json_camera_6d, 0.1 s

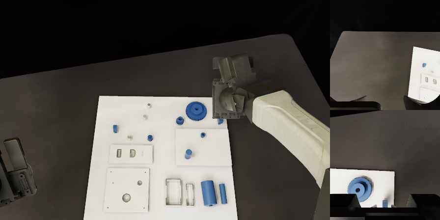R 159 12 772, -4 -5 100, 100 -2 4, 29. L -290 125 513, -23 -31 92, 96 -22 16, 73. Camera 744, 3 -46 -89
{"right": {"position": [0.159, 0.012, 0.772], "rotation": [-0.022, -0.998, -0.051, 0.999, -0.024, 0.042], "gripper": 0.029}, "left": {"position": [-0.290, 0.125, 0.513], "rotation": [-0.149, -0.927, -0.344, 0.962, -0.216, 0.164], "gripper": 0.073}}

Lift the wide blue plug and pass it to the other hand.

{"right": {"position": [0.160, 0.012, 0.784], "rotation": [-0.024, -0.998, -0.054, 0.999, -0.027, 0.045], "gripper": 0.029}, "left": {"position": [-0.290, 0.125, 0.513], "rotation": [-0.149, -0.927, -0.343, 0.962, -0.216, 0.165], "gripper": 0.073}}
